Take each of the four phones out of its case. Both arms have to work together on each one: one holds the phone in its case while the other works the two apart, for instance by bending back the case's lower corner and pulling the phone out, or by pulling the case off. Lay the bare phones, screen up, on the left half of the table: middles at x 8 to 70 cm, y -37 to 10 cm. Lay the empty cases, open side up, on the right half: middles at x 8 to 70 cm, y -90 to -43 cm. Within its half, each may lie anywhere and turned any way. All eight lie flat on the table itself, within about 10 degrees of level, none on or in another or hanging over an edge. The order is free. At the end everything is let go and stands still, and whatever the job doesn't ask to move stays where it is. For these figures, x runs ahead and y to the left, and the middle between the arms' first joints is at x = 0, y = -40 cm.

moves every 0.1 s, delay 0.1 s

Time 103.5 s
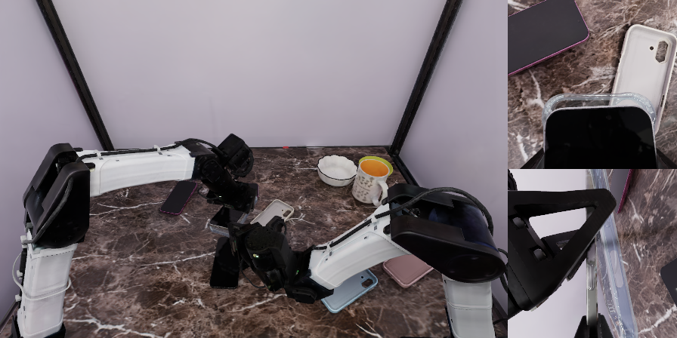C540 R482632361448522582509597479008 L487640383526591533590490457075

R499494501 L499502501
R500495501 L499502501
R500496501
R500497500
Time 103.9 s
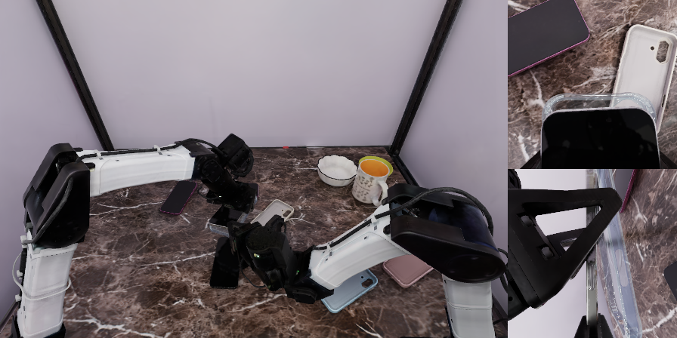C540 R482631361448521583508598480008 L487640383526591533589491456075

hold
hold
R500502500
R500502500
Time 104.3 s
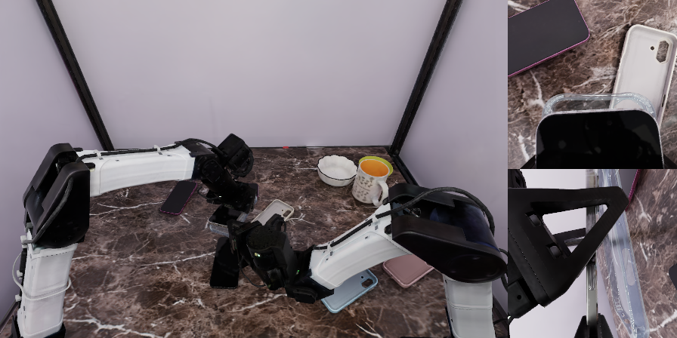C540 R482630361448520583507598481008 L487640383526591533589491456075

R500502500
R500502500
R500502500
R501502500
R500502500
R500500497500499499494 L501501501
R500497494 L501501503
R497495486500497500494 L503502507
R495492479500497500494 L505502510
R491493471 L506502514
R488495466 L507502516
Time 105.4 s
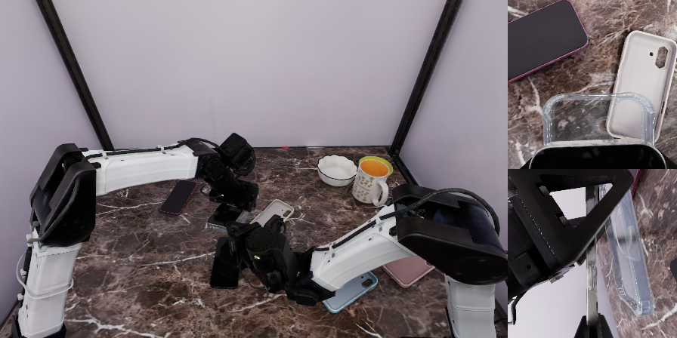C540 R481629358447520582507598481008 L489641386526590534589490456075

R487498465 L506503516
R486497467499502500494 L505503515
R489496476499504501494 L503504512498500503490
R492498483499505501494 L502504510498500503490
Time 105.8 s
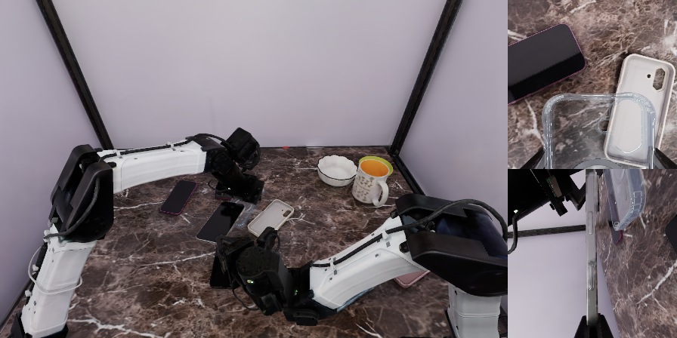C540 R476627346444519580509598482008 L493641392528590535589489457075

R494507491499502498494 L507506499498502503490
R495514497500500494494 L513508489499504504490
R491519497500497491494 L520509476499506505490
R487523496501494489494 L527509466500507505490
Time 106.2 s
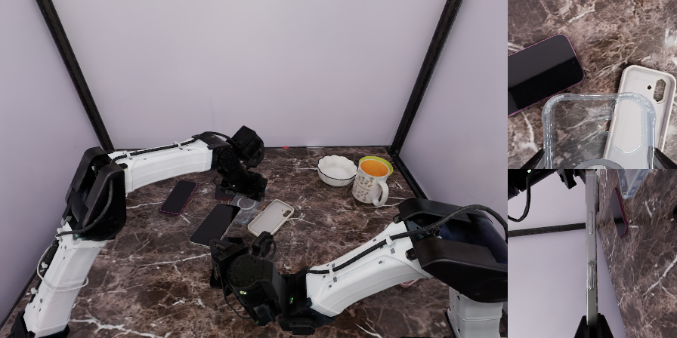C540 R474624342444518581507598482008 L496642394527590534589490456075

R483527494502491487494 L533508458500508505490
R485527493501491488494 L522505468501506505490
R483529492501489486494 L519506473501504505490
R481528491501488485494 L516507476502502505490
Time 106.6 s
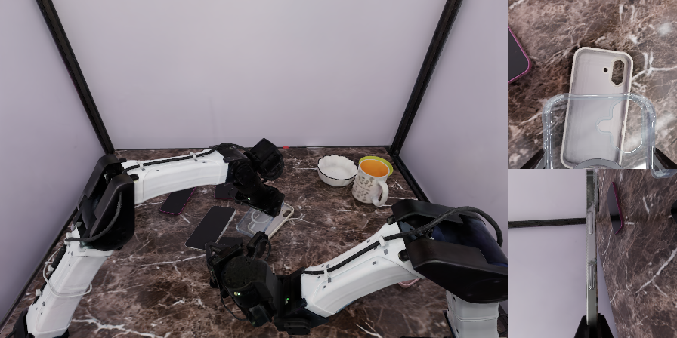C540 R471627342442521579514598484008 L507644383529590531584491446075

R478528491502487484494 L521507472502503506490
R482528492502488486494 L517507474502502505490
R482530492502488485494 L521506469502503505490
R482531491502487485494 L520507469502503505490
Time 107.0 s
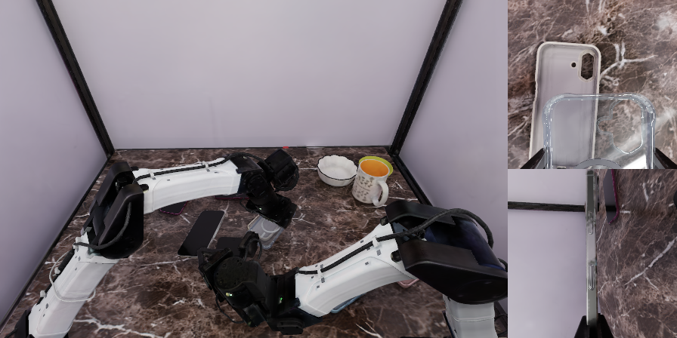C540 R466630339437526573525596488008 L515646374529591531580494441075

R479531491502486484494 L522507469502502505490
R483528493501488487494 L516507475502501505490
R481532492502487485494 L516513476502501506490
R480534493502486484494 L515517480502501506490
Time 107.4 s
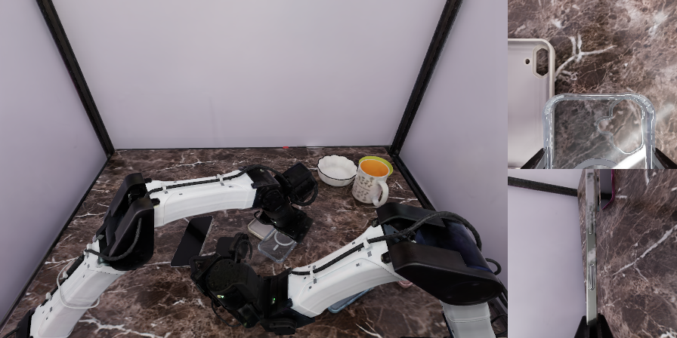C540 R462634337432531567536593493008 L523648366530591530577496436075

R481533494502487484494 L513516486502500505490
R486537495501489487494 L507519491501499505490
R491539496501492489494 L501517496501498505490
R493539498500494491494 L499513501501497504490
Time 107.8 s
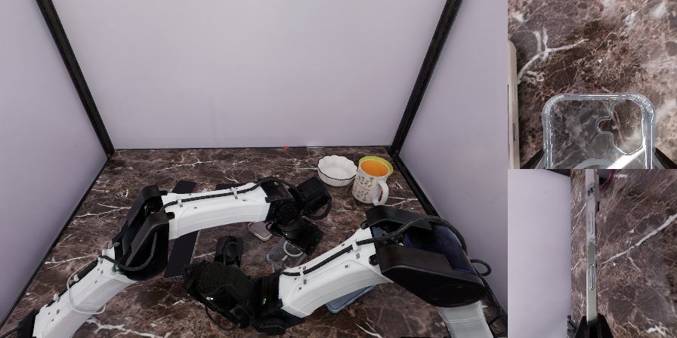C540 R457639335430536561545590498008 L528653363529591530575498434075

R494536500500495493494 L498511503501497503490
R495527501500496495494 L497508502501497503490
R495520502500497497494 L497507502501497502490
R495518502 L498507503502497502490
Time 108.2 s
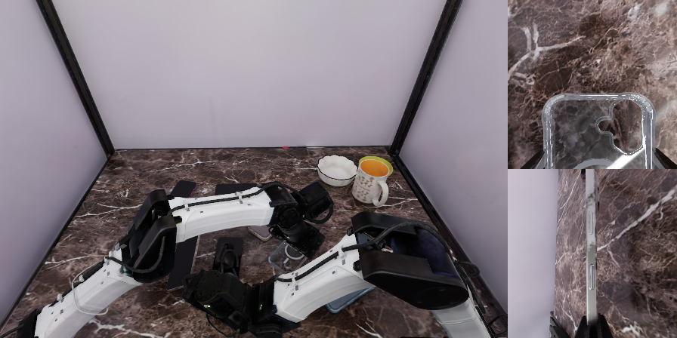C540 R457647333430541558551586500008 L529657363528591530575499434075

R495518503 L498507504502497502490
R496520503 L499508505502497502490
R496520503 L500508506502497501490
R496516503 L499506506502497501490
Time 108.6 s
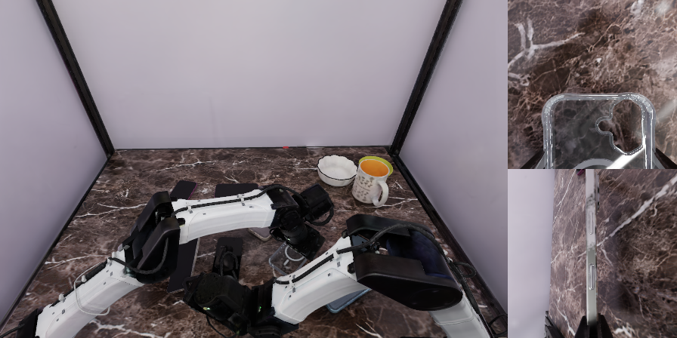C540 R457650333430542558552586500008 L529659363527592530575499434075

R496513503 L498503505502497501490
R497510504 L498500505502497500490
R497509504 L499499505502497500490
R497510503 L499498505502497500490
